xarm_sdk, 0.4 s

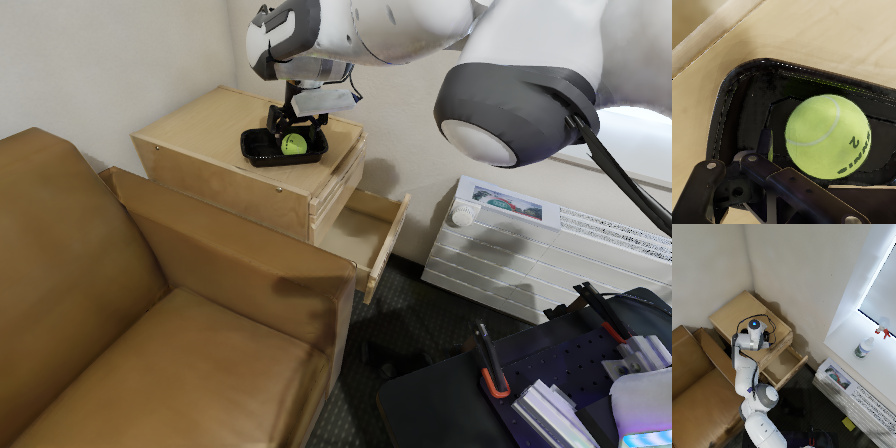R 773 260 61, 15 9 -99, -18 98 7, 88. Camera 59 438 504, 65 -28 -71, -34 -94 6
arm.set_servo_cartesian([772.7, 260.4, 61.3, 176.2, 9.2, -170.3])
arm.set_gripper_position(850)

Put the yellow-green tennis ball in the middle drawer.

arm.set_servo_cartesian([786.5, 265.6, 35.4, 175.8, 11.1, -170.4])
